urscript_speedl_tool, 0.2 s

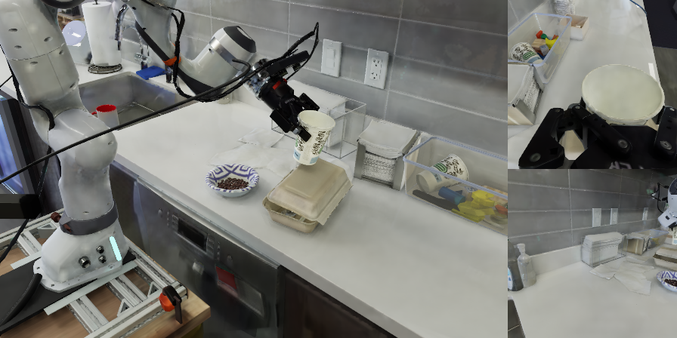R 150 473 985, 69 54 -49, -57 -2 -82, 80. Camera 688, 0 50 86, 100 0 0

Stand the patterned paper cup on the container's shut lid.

speedl(in_tool([-0.055, 0.024, 0.078, -0.04, 0.00, 0.03]), a=5)
rq_move(26)
